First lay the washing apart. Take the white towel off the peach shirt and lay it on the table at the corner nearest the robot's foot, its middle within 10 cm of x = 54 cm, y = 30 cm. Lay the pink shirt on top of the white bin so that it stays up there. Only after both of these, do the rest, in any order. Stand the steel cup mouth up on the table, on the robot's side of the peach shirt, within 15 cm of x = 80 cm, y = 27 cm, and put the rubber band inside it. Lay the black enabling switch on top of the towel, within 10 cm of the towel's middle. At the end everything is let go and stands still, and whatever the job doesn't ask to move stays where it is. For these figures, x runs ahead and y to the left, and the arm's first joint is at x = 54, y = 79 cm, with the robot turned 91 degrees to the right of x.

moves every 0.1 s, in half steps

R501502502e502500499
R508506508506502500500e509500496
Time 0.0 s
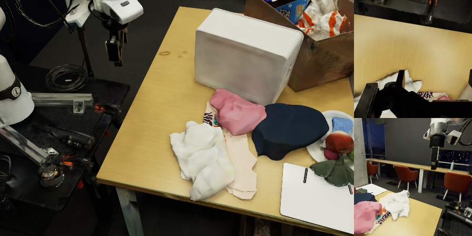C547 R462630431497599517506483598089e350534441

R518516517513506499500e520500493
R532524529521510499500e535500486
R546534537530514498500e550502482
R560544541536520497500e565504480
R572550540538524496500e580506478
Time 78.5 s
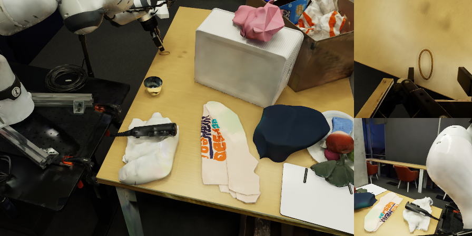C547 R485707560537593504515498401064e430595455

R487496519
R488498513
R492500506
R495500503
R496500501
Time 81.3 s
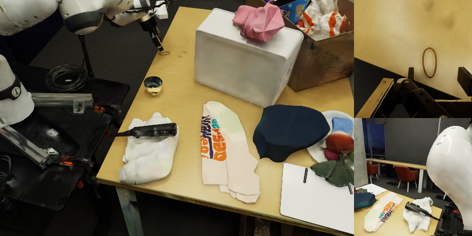C547 R484708561537593505515500401064e430595456

R531536508
R527542515
R522546520
R515540521
R511540522
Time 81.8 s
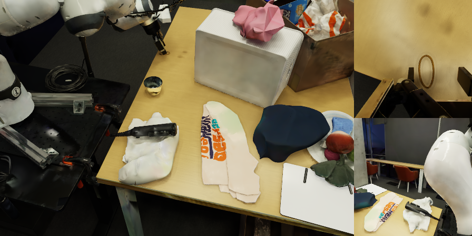C547 R488712560538592505514500401064e430598457

R509536519499494502500
R507538519499494502500
R508536517
R508538517
R508538517
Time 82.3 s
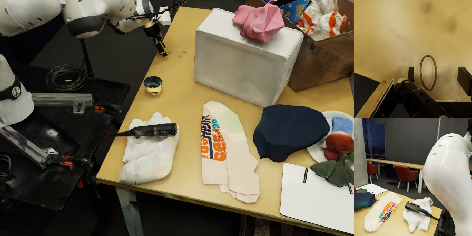C547 R488715560538592505514500401064e431600458

R506534516
R506528516
R506524516
R506520516
R506520516
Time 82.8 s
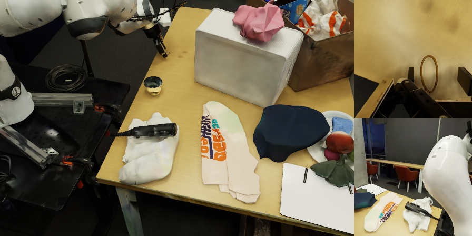C547 R488717561538592505515500401064e431601458

R505520514499496502460
R505520514499496502460
R502516509499498502460
R499508502499498504460e502512501
R498510499499500504460
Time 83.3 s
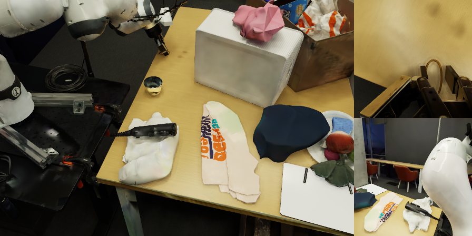C547 R490717563539592506516500401027e431603459

R495512497499500504468
R491510496499500504478
R489510495499500504482
R489510495499500504482
R489510495499500504482
R489510495
R489510495
R489510495
R489510495
R489510495
R489510495
R489510495
R489510495
R489510495
R489510495
R489510495
R489510495
R490488477
R490466458
R485460430
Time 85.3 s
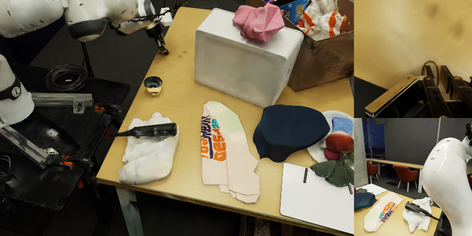C547 R490717562538592507516500401018e431603458

R480454406
R476452403
R469456397
R464460395
R460464392496500499490
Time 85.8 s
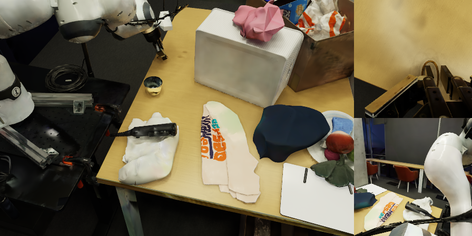C547 R488714548535593507517501401018e431596446

R468466411
R470464409498502499490
R471460407
R471456399498502499490
R475458415
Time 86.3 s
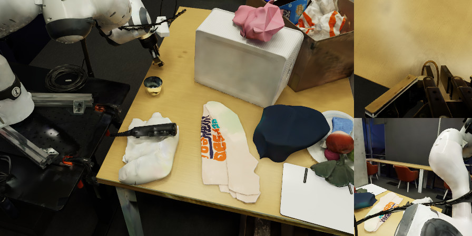C547 R484712531533594507516501401018e429588434

R478454411498500501490
R477450409495500503490
R477446401494500507490
R477452415494500507490
R477448413496498507490
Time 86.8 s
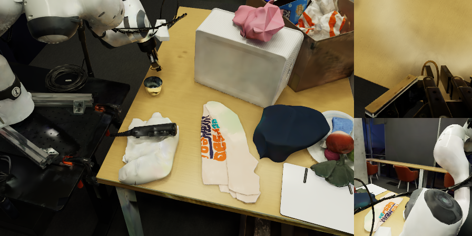C547 R482707517529596506516501401018e424582423

R476446411496498509490
R478444405495498511490
R479450416494500509490
R479452424494500509490
R478458434494498507490
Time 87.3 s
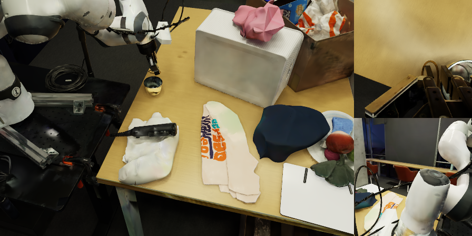C547 R481702503522597505515502401018e418576414

R478460442494498507490
R481464447495498505490
R481466454495498505490
R482470460493498502490
R483472464493500502490
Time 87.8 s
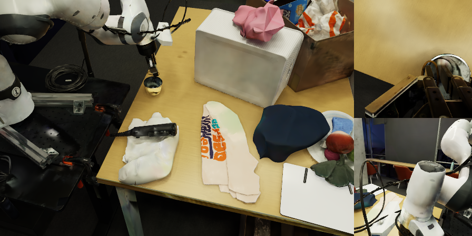C547 R480699497519598506516503401018e414573409

R484474467493500502490
R484474467493500502490
R484474465493500502490
R486474467493500502490
R487478472493498502490
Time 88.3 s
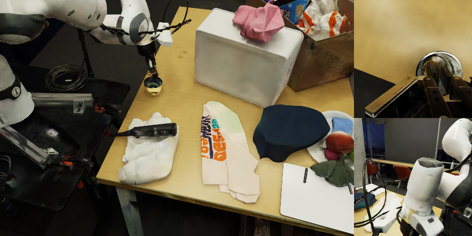C547 R480697494517598506516503401018e412572408

R485480477492498500490
R485482479492500500490
R484482481492500500490
R486482482492500500490
R490484483492500500490
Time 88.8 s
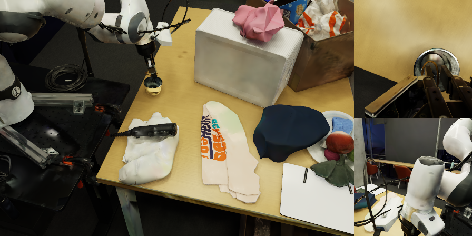C547 R479696493516599505516502401018e411571407

R493488486494500498490
R496492491
R499498496
hold
R501502504
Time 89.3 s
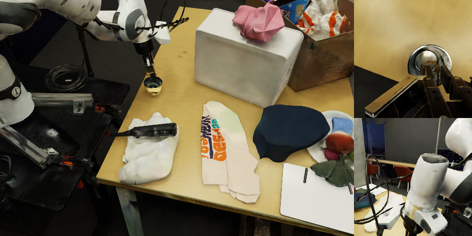C547 R478694491517598502517499401018e409567409

R503504505
R503504505
R502504507
R502504507
R502504507
R502504507
R502502507
R503502505
R505500503
R506500502
R504500501
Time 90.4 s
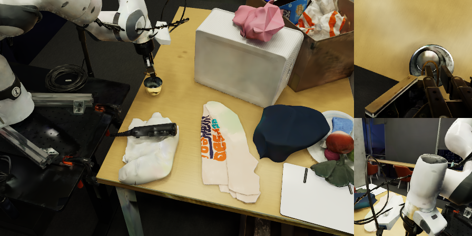C547 R478695491517599503516500401018e410569408

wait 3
R504514499
R507530498
R509544498
R510554503
R509556506
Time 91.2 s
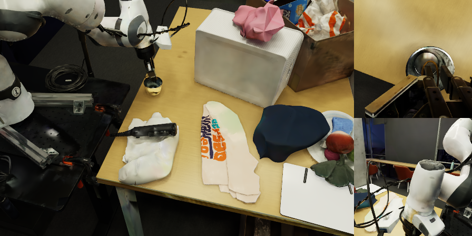C547 R479700490517599503517500401018e412571408

R508556508
R506556508
R506556508
R504540507500502500514
R504524507500502500509
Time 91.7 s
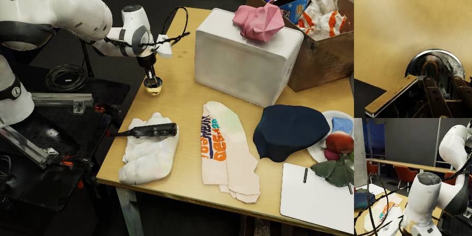C547 R479709491516599503517501401022e416577408

R507510506499500498509
R507504504
R504504501
R502504501
hold
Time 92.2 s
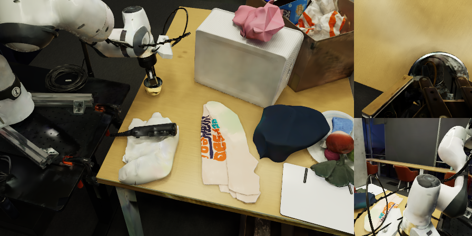C547 R480710492517599503517500401027e417578409

hold
hold
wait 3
R499472498
R499446498
R499422498
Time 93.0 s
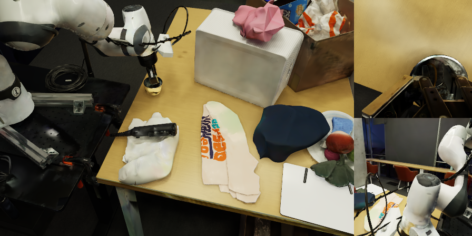C547 R481707492518598504516501401027e416577409

R493406494
R485402488
R478402482495496505500
R477396479495496505540
R477388477493496504540
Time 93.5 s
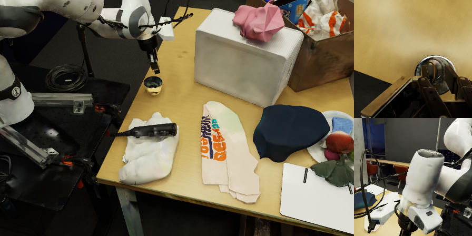C547 R483689494519598505514503401035e410568408

R477416477493496504540
R477450477493496504540
R477480479494496507540
R478494482494494507531
R481496485496494507522
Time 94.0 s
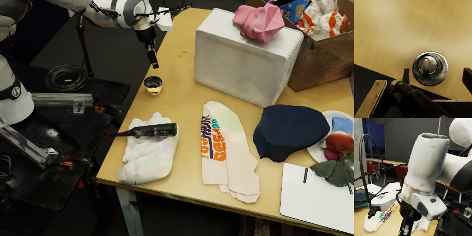C547 R482682493519598504514501401076e405563408

R485494486497496505513
R489494487
R494494492
R495496495
hold
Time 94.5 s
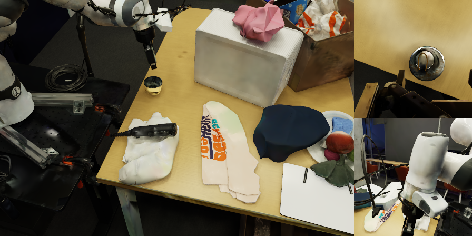C547 R480681491517599503516500401088e404562407

hold
hold
hold
hold
hold
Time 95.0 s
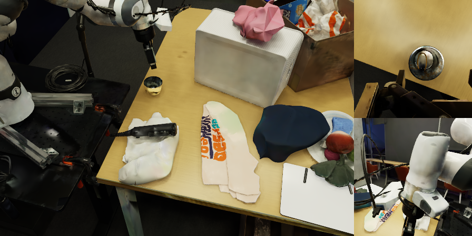C547 R479681491517598502516500401088e403562407

hold
hold
hold
hold
hold
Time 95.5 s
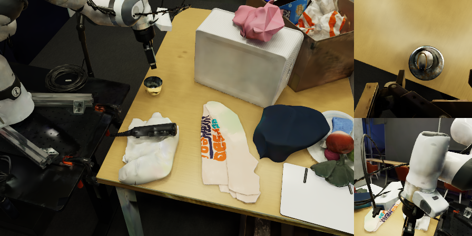C547 R479681491517598502516500401088e403562407

hold
hold
hold
hold
hold
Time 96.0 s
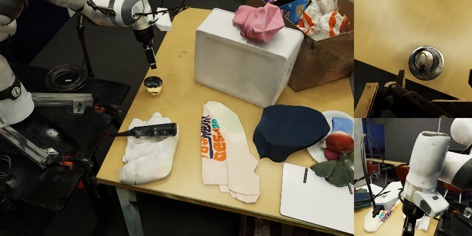C547 R479681491517598502516500401088e403562407

done
